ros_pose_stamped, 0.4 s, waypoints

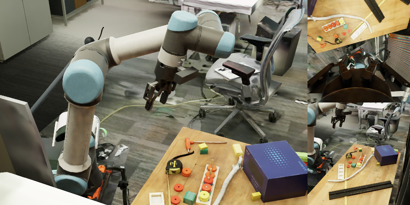R 326 -49 414, -25 -7 -96, -34 -93 16, 69. Camera 620 -1011 1064, -25 80 -54, 95 30 0
pose: {position: {x: 0.3259, y: -0.0493, z: 0.4141}, orientation: {x: 0.974, y: -0.182, z: -0.119, w: 0.059}}
gripper: {position: 0.0694}

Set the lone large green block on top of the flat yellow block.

pose: {position: {x: 0.4129, y: -0.0319, z: 0.2504}, orientation: {x: 0.989, y: -0.129, z: -0.069, w: 0.029}}
